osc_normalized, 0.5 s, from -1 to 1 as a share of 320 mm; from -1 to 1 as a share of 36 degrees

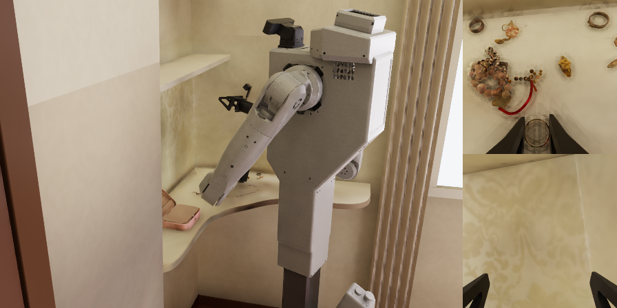R 537 -172 420, 94 21 26, 27 -94 -20, 90. L 463 -198 13, 31 -66 -69, -93 -35 -8, 21. Camera -704 1462 891, 56 -76 -34, -81 -59 0

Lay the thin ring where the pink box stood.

[0.000, 0.000, 0.000, 0.000, 0.000, 0.000, -0.99, 0.114, 0.041, 0.093, -0.001, 0.009, -0.006, 0.65]
